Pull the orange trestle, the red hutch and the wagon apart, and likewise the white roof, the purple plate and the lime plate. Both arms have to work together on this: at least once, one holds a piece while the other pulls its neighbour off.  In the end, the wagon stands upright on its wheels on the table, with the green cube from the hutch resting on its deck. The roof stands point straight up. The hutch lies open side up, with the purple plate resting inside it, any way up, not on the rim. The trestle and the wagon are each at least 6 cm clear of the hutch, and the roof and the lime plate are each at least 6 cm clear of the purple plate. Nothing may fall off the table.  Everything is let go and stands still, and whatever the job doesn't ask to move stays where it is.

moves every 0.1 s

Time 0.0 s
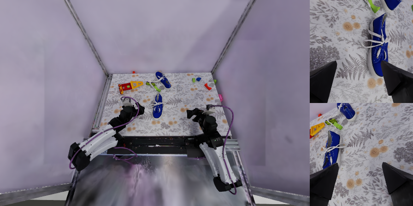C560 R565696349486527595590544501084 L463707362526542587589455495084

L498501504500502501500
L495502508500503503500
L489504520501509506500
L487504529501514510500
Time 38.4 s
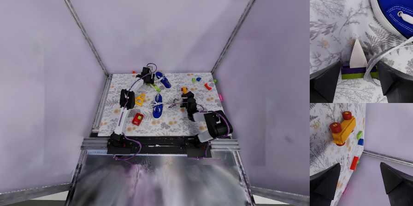C560 R569717397493534594496406534077 L481735455522571567596495473066

L500496501501501500460
L500496500501501500460
L500496500501501500460
L500496500501501500460
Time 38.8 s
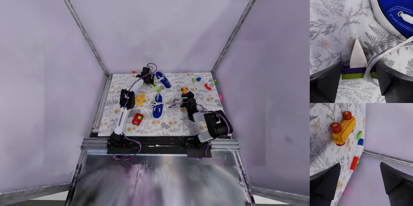C560 R569717397493534594496406534077 L481735455522571567596495473063

L499493500
L498490500
R498499500499500502500 L495481500
R497498499497500504500 L492472499
R493495498492502511500 L488463494
R489490498488503517500 L483453490
R482485498483505526495 L477448477503502498490
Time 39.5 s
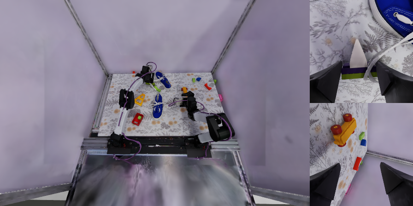C560 R568713397492537592505408538076 L480728453522571567596496473063

R479487495478506531495 L469453465503502498490
R478496490472507535493 L464462457503503498490
R478503485468507536500 L466463461506504497490
R477507482465506537495 L471465463508505496490
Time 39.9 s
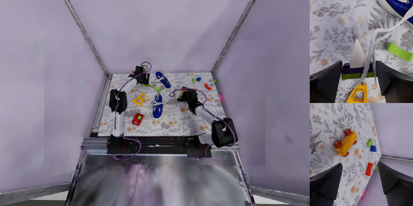C560 R561705398482548586534421551069 L469717438523571567596495472063

R476505480465506538500 L475467461508506495490
R476502480465507539495 L490468458510510493490
R477502481465507539500 L503468456513513492490
R475504481464507538494 L527472457517517489490
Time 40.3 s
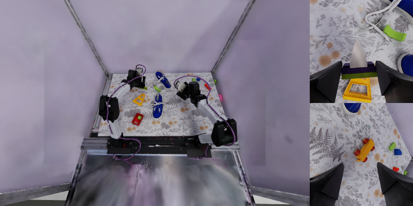C560 R554700396467558574560452564064 L464708423530564571594493466063

R474505481464506538500 L546476460520520487490
R473501481465506539494 L566480465523523485490
R472497482466506539500 L579482467524526484490
R472493483466506540495 L581481469525526483490
